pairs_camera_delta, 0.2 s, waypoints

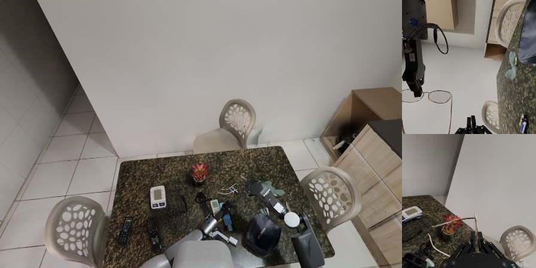R 217 227 999, -63 -52 58, 72 -67 17, 5. L 170 355 1089, 69 -62 37, 21 66 72, 0. Camera 1224, 0 -68 -73

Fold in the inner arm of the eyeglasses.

R: position x=+0 y=-2 z=-2 rotation rx=+1.0 ry=-0.3 rz=-0.4 grip=-5 | L: position x=+0 y=+1 z=+0 rotation rx=-0.4 ry=+0.2 rz=+0.7
